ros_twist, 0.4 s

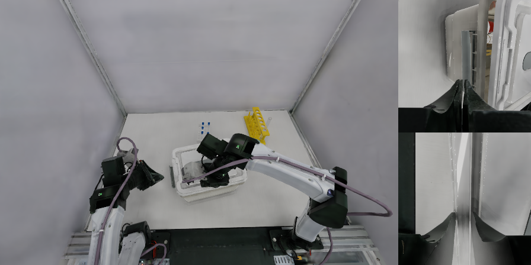R 167 21 196, -6 36 -93, 98 20 1, 16. L 212 242 178, 68 -41 -61, 16 -73 66, 0. Camera -76 73 802, 63 0 -77, -2 -100 -2

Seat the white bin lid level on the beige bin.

right_twist: {linear: {x: 0.003, y: -0.005, z: -0.025}, angular: {x: 0.06, y: 0.08, z: 0.00}}
right_gripper: {position: 0.000}
left_twist: {linear: {x: 0.000, y: 0.000, z: 0.000}, angular: {x: 0.00, y: 0.00, z: 0.00}}
left_gripper: {position: 0.000}
